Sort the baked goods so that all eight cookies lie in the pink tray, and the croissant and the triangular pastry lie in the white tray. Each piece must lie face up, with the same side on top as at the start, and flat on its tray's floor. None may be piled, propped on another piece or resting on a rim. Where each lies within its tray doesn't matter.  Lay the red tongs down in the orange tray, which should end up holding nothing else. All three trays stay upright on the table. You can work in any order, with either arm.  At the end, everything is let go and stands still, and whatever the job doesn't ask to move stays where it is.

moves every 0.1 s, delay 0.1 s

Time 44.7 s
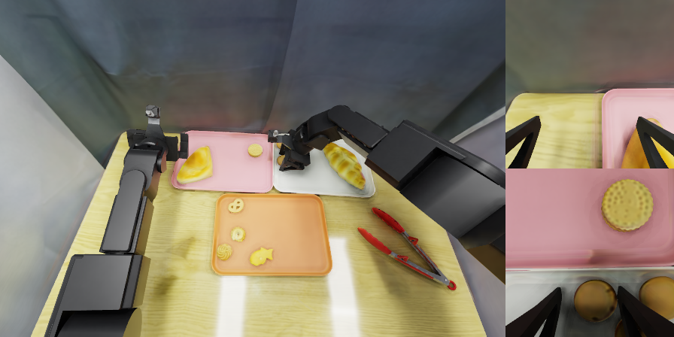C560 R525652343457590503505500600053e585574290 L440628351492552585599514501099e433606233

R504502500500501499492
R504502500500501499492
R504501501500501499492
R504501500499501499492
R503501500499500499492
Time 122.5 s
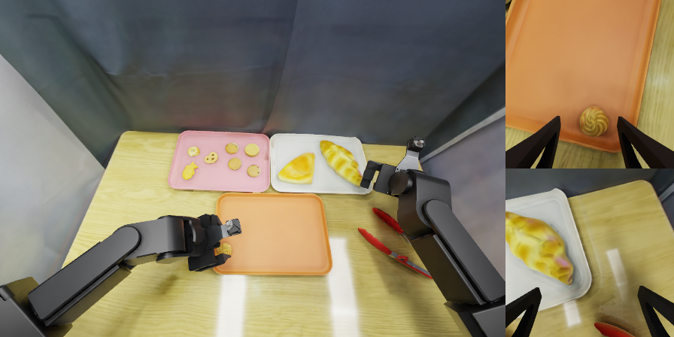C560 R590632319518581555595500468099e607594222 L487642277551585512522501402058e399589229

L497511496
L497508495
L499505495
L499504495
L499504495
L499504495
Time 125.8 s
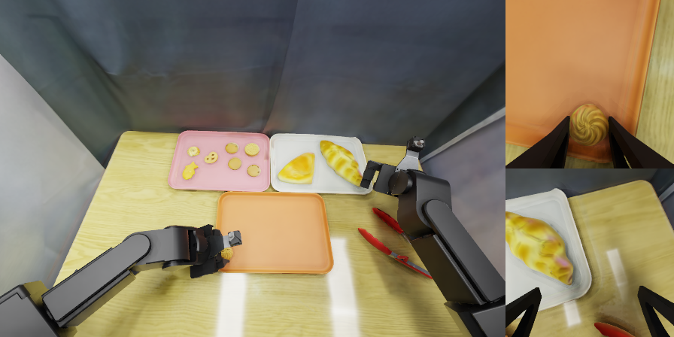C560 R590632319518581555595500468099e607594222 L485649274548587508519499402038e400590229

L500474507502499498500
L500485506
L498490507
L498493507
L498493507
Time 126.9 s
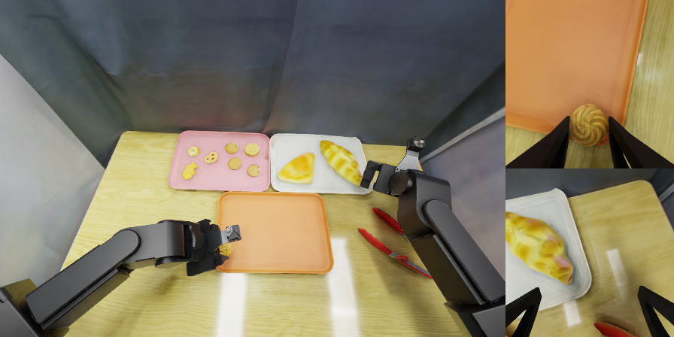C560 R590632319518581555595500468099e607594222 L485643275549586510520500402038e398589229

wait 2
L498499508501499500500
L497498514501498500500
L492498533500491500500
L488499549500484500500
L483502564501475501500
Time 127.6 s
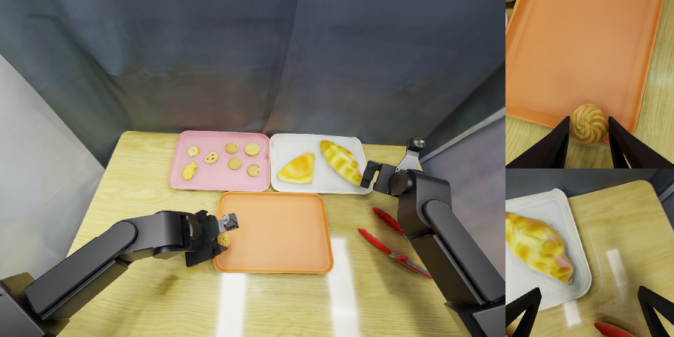C560 R590632319518581555595500468099e607594222 L482641286548586516531500405038e400590231

L486501567500469500500
L489500565499468499500
L489500564500468498500
L490501559500473498500
L490503552499478500500
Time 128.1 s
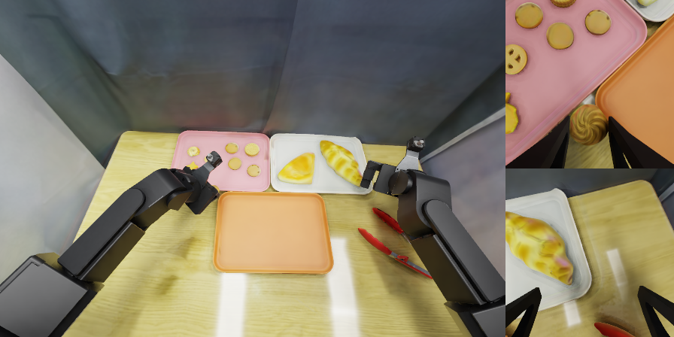C560 R590632319518581555595500468099e607594222 L474640318534586539576499435038e409595237

L491512543500485501500
L494519534500490500500
L495528515498495501500
L499528505
L501522499
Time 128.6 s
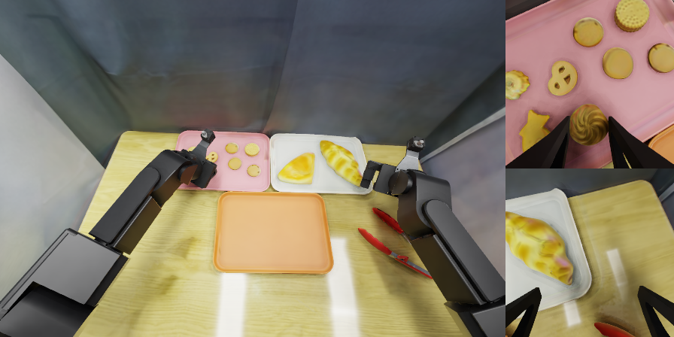C560 R590632319518581555595500468099e607594222 L470647332526585545586500449038e416598244

L504516498
L505508499
L506505499
L507503499
L507503499
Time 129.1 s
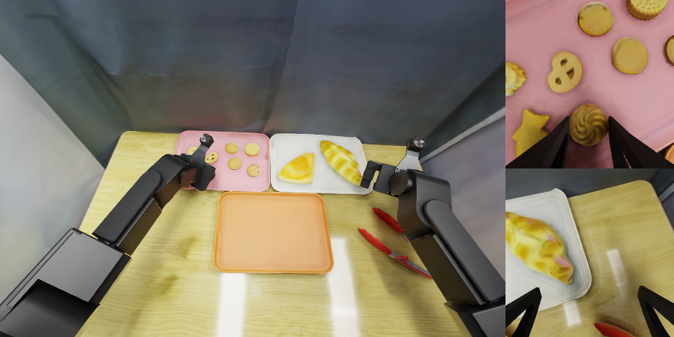C560 R590632319518581555595500468099e607594222 L469650332526586544586500450038e417598244

L506502499
L503501500
hold
hold
hold
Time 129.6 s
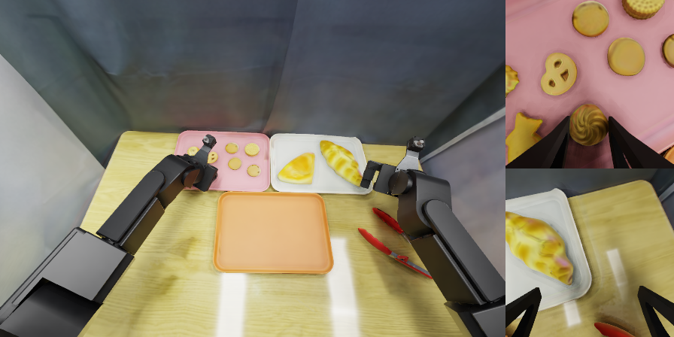C560 R590632319518581555595500468099e607594222 L470651332526586544586500449038e418599244

hold
hold
hold
L500499500500500500515
L500499500500500500515
L500493500500500500510
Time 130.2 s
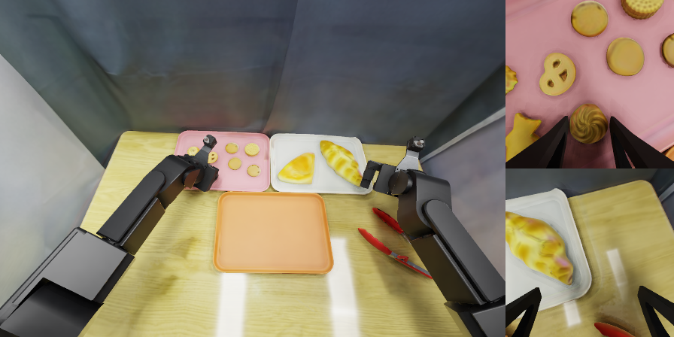C560 R590632319518581555595500468099e607594222 L471651332526586544586500449051e418599244

L500487500
L499470500501498499500
L496455500503496498500
L482450489506489496500
L463457476507483497500
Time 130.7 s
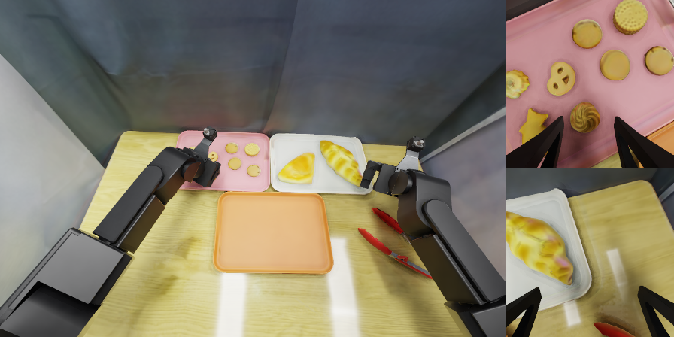C560 R590632319519581555595500468099e607594222 L470637332524585548589500455052e417599240

L455479463505484498500
L457490465505486498500
L462495473504490499500
L467496477503493500500
L476496485501496501500
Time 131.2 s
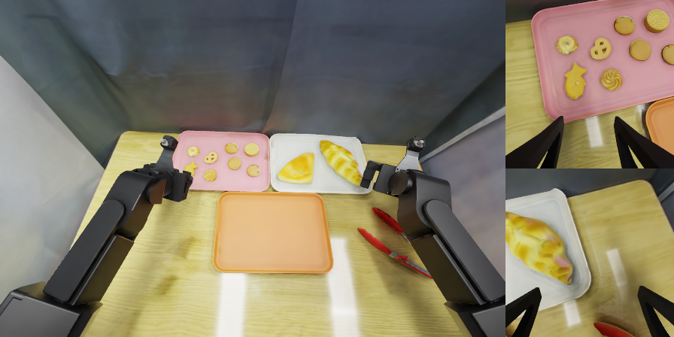C560 R590632319518581555595500468099e607594222 L453633318515581557597499475052e411598222

L483496489
L490496494
L492497495
L494498496
L494498496
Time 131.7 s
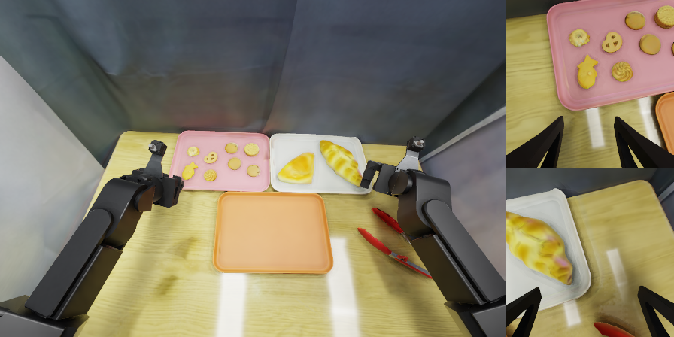C560 R590632319518581555595500468099e607594222 L450633316514581557597500476052e409596218

L494498496
L495499497
L497499499
hold
hold
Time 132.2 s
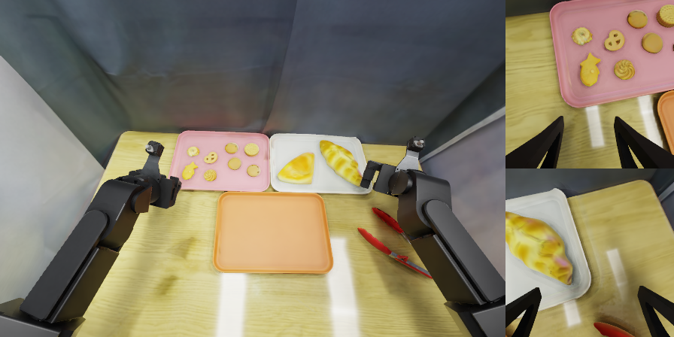C560 R590632319518581555595500468099e607594221 L448632315514581557597500477052e408596217

R500500499e500499499
R501500498499498501500e501499497
R501502496498496501500e501498493
R504504492497495500500e502497489
R504506488496492500500e503496486
R505507486495491500500e504495483
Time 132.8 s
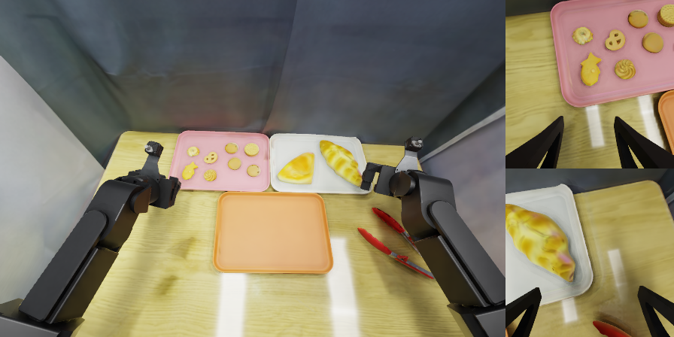C560 R588633318512583555598500479099e607594219 L448632315514581557597500477052e408596217

R508506484495490500500e505494482
R508506482495488500500e505493480
R510506478494488500500e505492478
R510505476494487500500e505492478
R511503475494486499500e505491478
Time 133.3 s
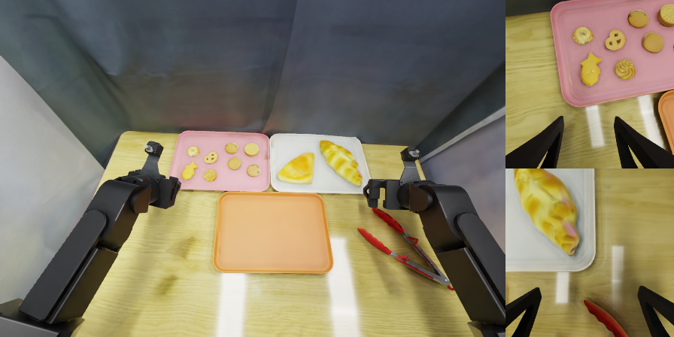C560 R589635309498587549600500504099e609591210 L448632315514581557597500477052e408596217

R512503472494486499500e506490478
R513502471495486499500e505489477
R514501469494486498500e505489478
R514500469494486498500e505489479
R514499470495486498500e505488480
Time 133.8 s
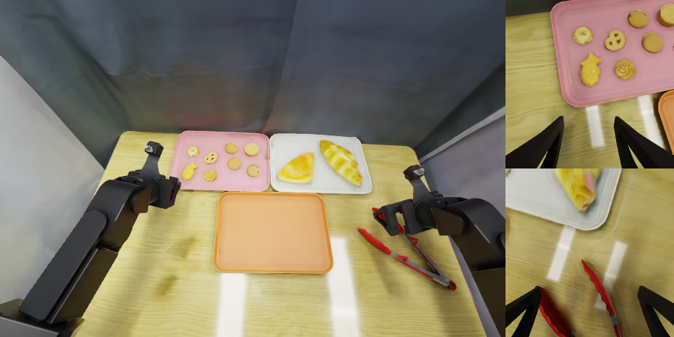C560 R591636296486592538594500534099e610588200 L448632315514581557597500477052e408596217

R515499469496487498500e504488480
R515499469496488498500e503488481
R515498471495490498500e503489483
R514497475496491498500e504490487
R513497478497492498500e503491488
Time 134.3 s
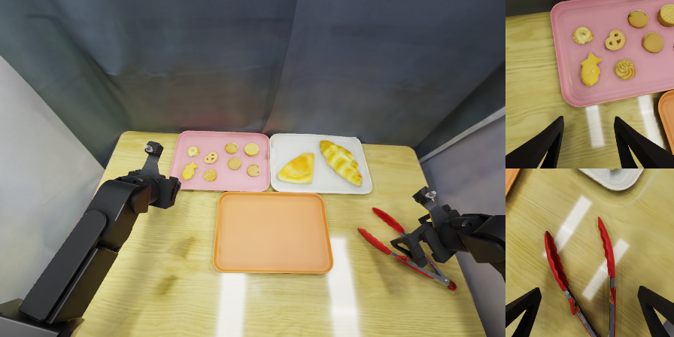C560 R596635282481594529583500556099e611584192 L448632315514581557597500477052e408596217

R512498480497493498500e503492490
R509499485498495499500e502493493
R508500491e502495496
R506501494e502496498
R505501496
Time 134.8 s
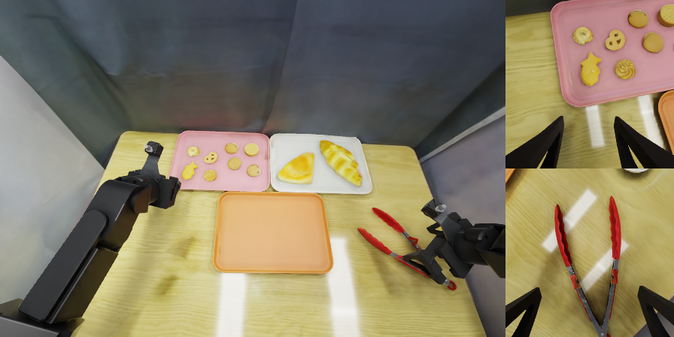C560 R598634277480595525578499563099e612582189 L448632315514581557597500477052e408596217

R504501497
R504500497
R504501497
R503501497
R502500499
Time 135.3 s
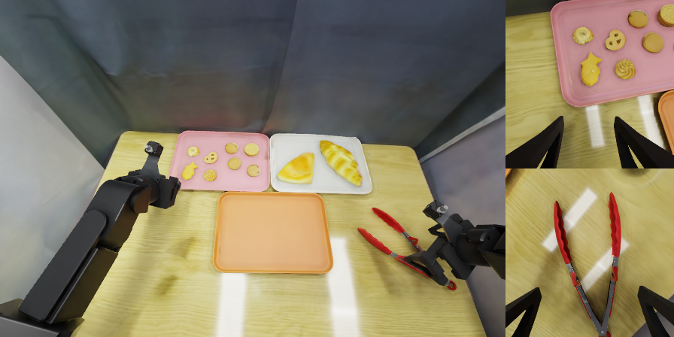C560 R599634276480595525578500562099e612581189 L448632315514581557597500477052e408596217

hold
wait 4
R502505501499498499500
R504510502499497499500
R504520504499496499500
R501527506500496500500
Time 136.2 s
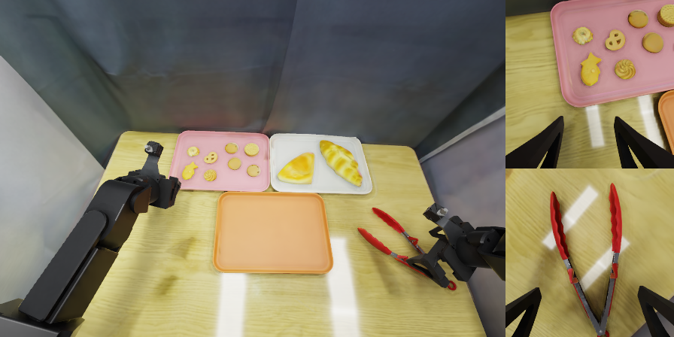C560 R601638275481595523576500565099e613581190 L448632315514581557597500477052e408596217

R498527508
R495525508501500501500
R491520508
R489517508501500503500
R495511504500499501500
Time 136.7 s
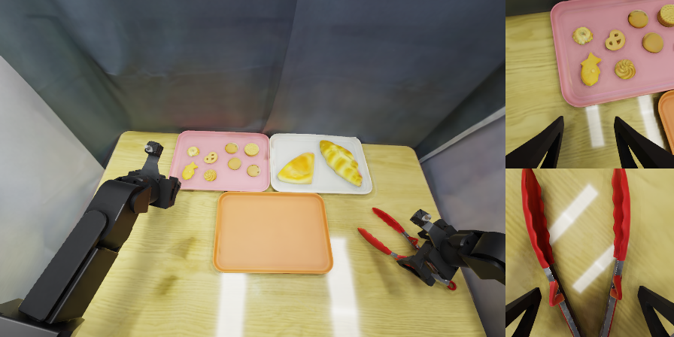C560 R601649277480595524575499566099e611584193 L448632315514581557597500477052e408596217

R498507498498499499500
R497503499499499499460
R496502501500499500460
R496501502500499500460
R497501501500500500460
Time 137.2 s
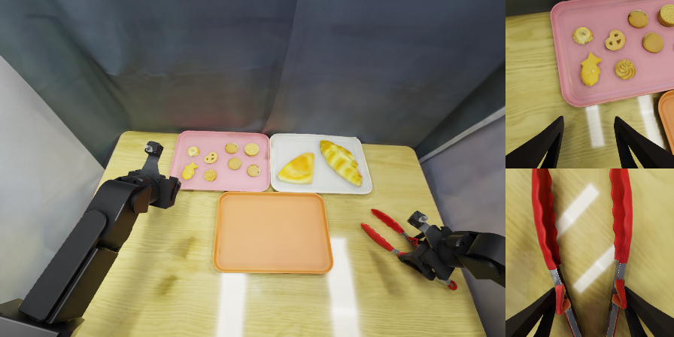C560 R602650277480595523575500566058e611584193 L448632315514581557597500477052e408596217

R496501502500499500460
R496501502500499500463
R495501501500499500463
R496501500500499500463
R496497500
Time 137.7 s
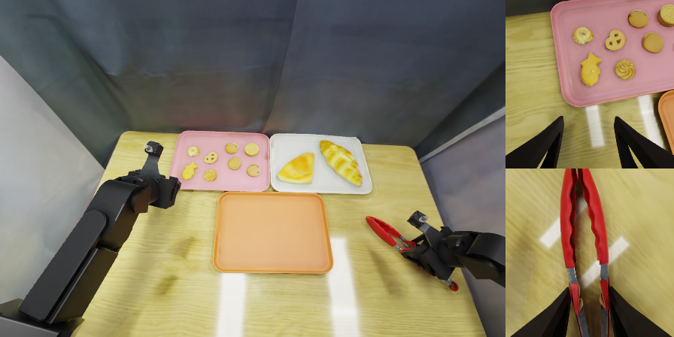C560 R602650277481595523575499566038e611584193 L448632315514581557597500477052e408596217

R496492500
R496480502
R496469504
R497470505503499500490
R502475505503499499490
R501484503
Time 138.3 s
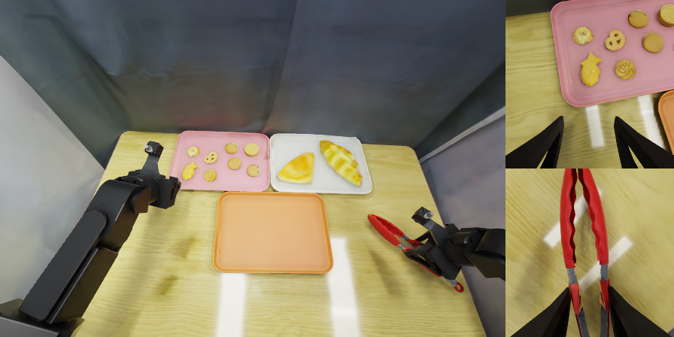C560 R600643276479596521575502566038e612583192 L448632315514581557597500477052e408596217

R500490503
R500493503
R500493503
R500493503
R500493503
R500494502
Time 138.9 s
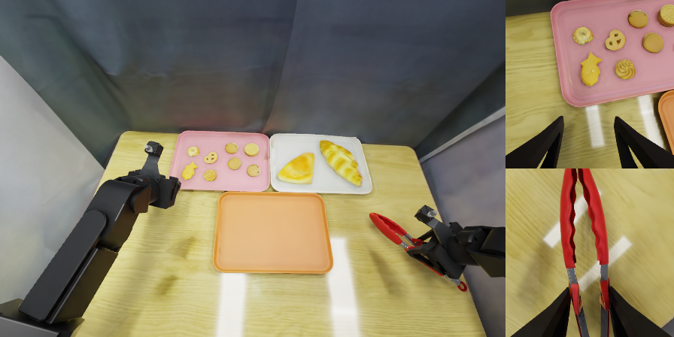C560 R600641276479595521575501566038e613582192 L448632315514581557597500477052e408596217

R500496501
R500498500
hold
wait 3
R493499501
R486499502
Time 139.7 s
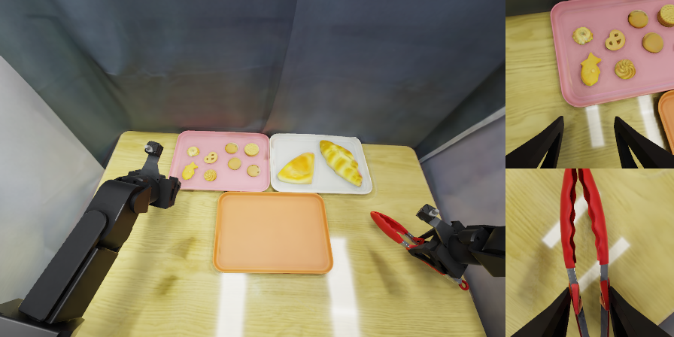C560 R601640277480596522575500566038e612583192 L448632315514581557597500477052e408596217

R465499504501498501490
R448501506501496501490
R428501509501493502490
R421496516502492502490
R417493519503491502490
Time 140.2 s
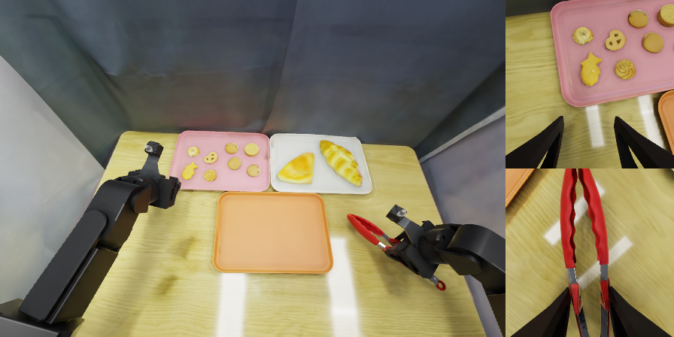C560 R579641277481596518571501570038e603590194 L448632315514581557597500477052e408596217

R416494517503491503490e469526524
R417494516503491503490e470523527
R419494514502490502490
R419494515503491503490
R422494514503492503490
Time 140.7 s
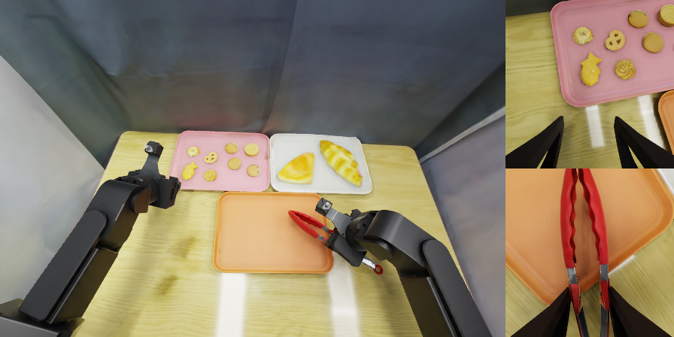C560 R542641282478596517561500579038e588601204 L448632315514581557597500477052e408596217

R432495512501494502490e465515528
R439498511500495502490e469512528
R453510509500495500490
R461519506
R477525502
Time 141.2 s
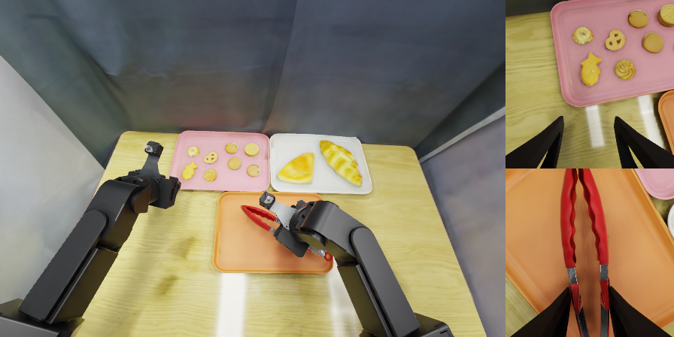C560 R518642286475595517556499583038e573607212 L448632315514581557597500477052e408596217

R488524502
R497519503
R497513502
R496506503
R496503504
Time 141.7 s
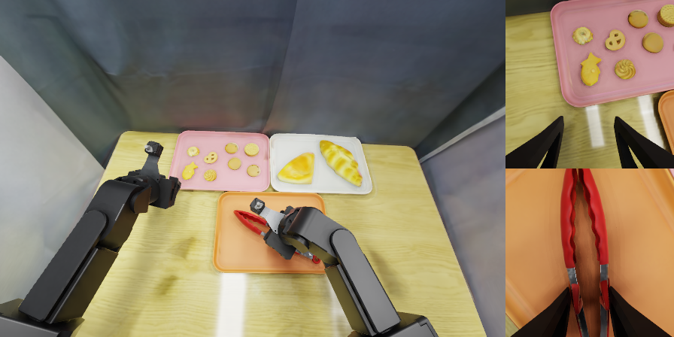C560 R516649285474595516556501583038e571608213 L448632315514581557597500477052e408596217

R496502504
R496502504
R495501504
R495501504
R497501503
R499501502
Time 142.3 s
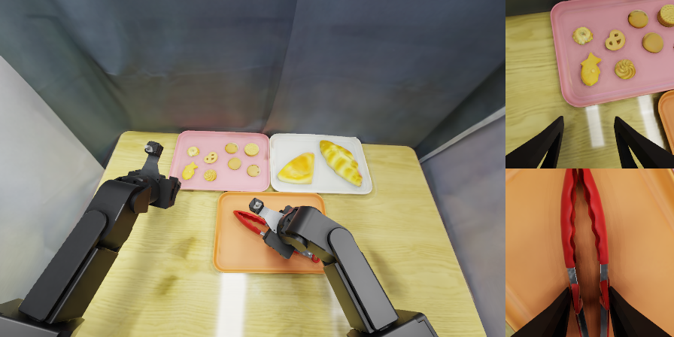C560 R515649286475596516555500583038e571608214 L448632315514581557597500477052e408596217

hold
hold
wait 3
R499500499500500500540
R500500499500500500540
R500500499500500500540
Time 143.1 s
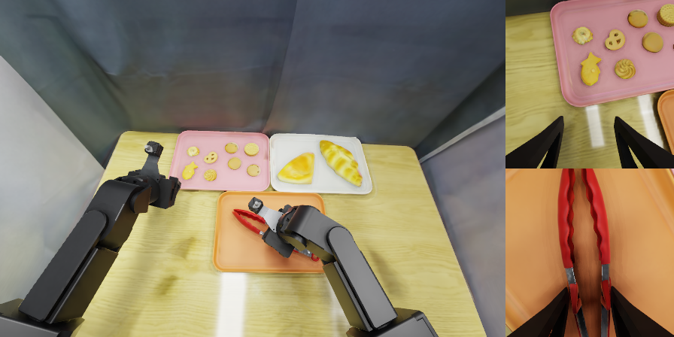C560 R515650286476596516555500584062e571608214 L448632315514581557597500477052e408596217

R499497500500500501534
R499497500500500501520
R499497500500500501510
R500490500
R499483500
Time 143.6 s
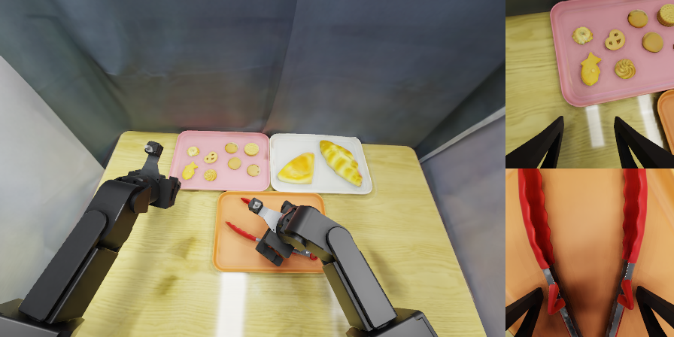C560 R515650286476596514555501584095e571608214 L448632315514581557597500477052e408596217

R500463502502502501500
R500445503503503502500
R516447494506512504500
R532458484508520506500e514489455
R540480471504517503500e523485447
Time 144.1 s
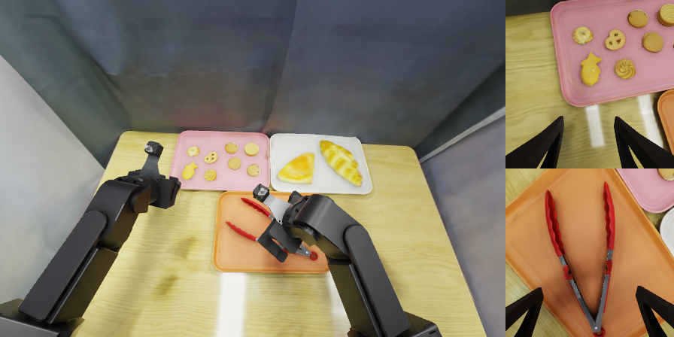C560 R519631284473594522568502574095e570607209 L448632315513581557597500477052e408596217

R539492472503511500500
R528495484502507500500
R519496487
R511497494
R507497496e511496497
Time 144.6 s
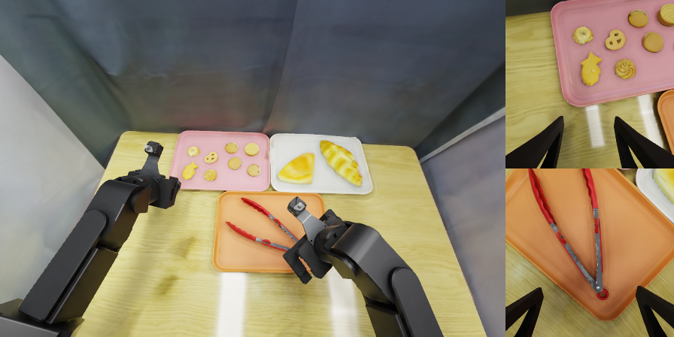C560 R530630277475593527575501567095e576603195 L448632315514581557597500477052e408596217

R504498496e508496498
R503497495
R500497496
R500497496
R501498496
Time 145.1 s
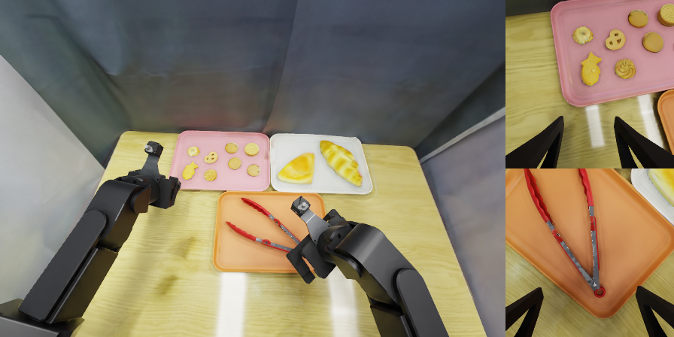C560 R531629277476593527575500566095e578602195 L448632315514581557597500477052e408596217

R501499497
hold
hold
hold
hold
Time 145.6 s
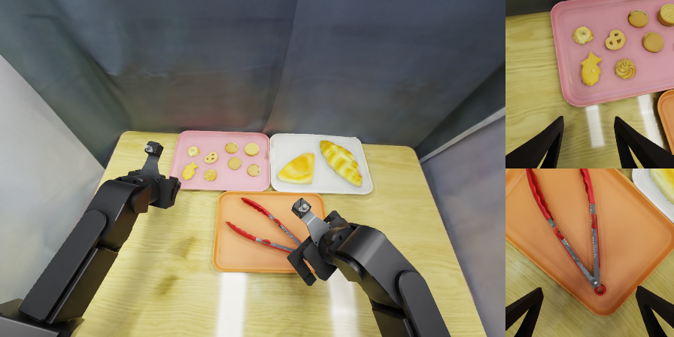C560 R531629276476593527575500566095e578602195 L448632315514581557597500477052e408596217

hold
hold
hold
hold
hold
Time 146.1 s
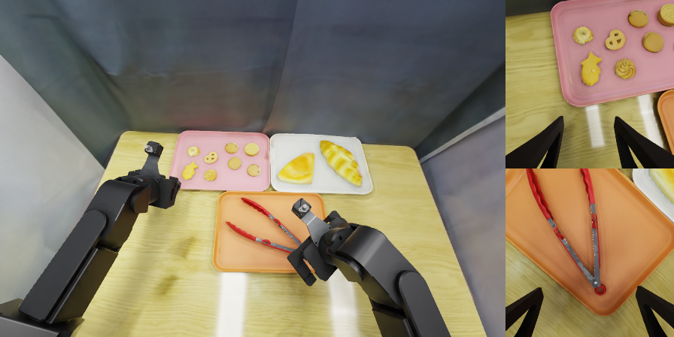C560 R531629276476593527575500566095e578602195 L448632315514581557597500477052e408596217

hold
hold
hold
hold
hold
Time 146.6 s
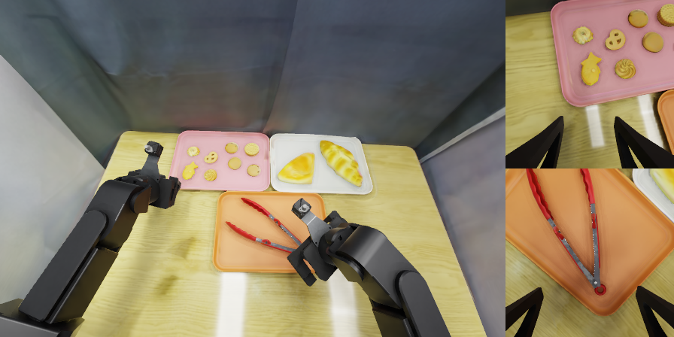C560 R531629276476593527575500566095e578602195 L448632315514581557597500477052e408596217

done
